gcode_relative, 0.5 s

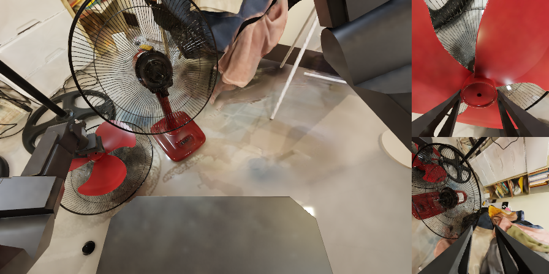R 653 82 704, 50 65 -57, 61 21 77, 40. L 489 490 150, 3 2 -100, 35 -94 -1, 63. Base. Camera 219 23 756, 50 0 -87, 0 -100 0

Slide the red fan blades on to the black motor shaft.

T1 G91 G1 X0.0 Y0.0 Z0.0 A0.0 B0.0 C0.0 S39.9
T2 G91 G1 X0.1 Y5.3 Z3.6 A0.4 B-0.3 C0.3 S22.5
M100 (base) -0.8 -0.1 0.0
